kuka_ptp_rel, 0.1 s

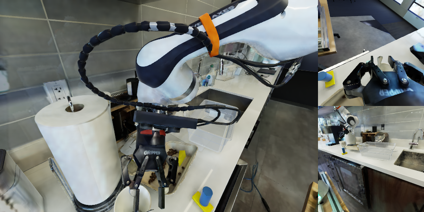R joints 22 23 11 -101 44 96 34, 373 455 326, -65 47 -59, 40 88 25, 51. Camera 252 525 635, 70 -53 -47, -59 -80 2

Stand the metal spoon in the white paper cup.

PTP_REL {A1 0.00, A2 -0.75, A3 -0.61, A4 0.67, A5 -0.80, A6 -0.32, A7 0.70}
GRIP(50.3)
